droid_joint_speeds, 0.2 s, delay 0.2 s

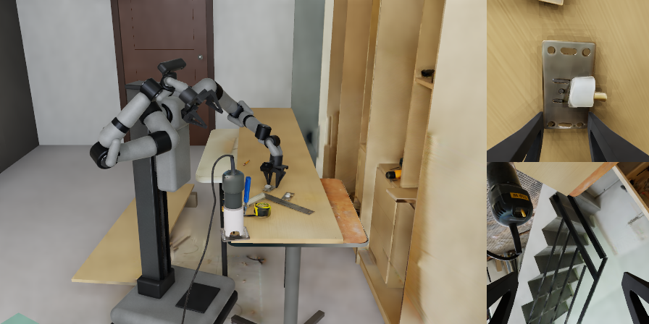R joints 42 77 126 -137 31 -37 -91, 283 -245 396, 77 4 -64, 29 87 40, 89. L joints -29 54 -45 -125 -26 38 -80, 404 125 14, -5 -17 -98, -98 18 2, 37. Camera 908 -1659 795, -32 88 -34, 94 34 0

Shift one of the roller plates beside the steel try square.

[0.00, 0.00, 0.00, 0.00, 0.00, 0.00, 0.00, 0.01, -0.01, 0.00, 0.00, 0.01, 0.01, -0.01, 0.01, 1.00]
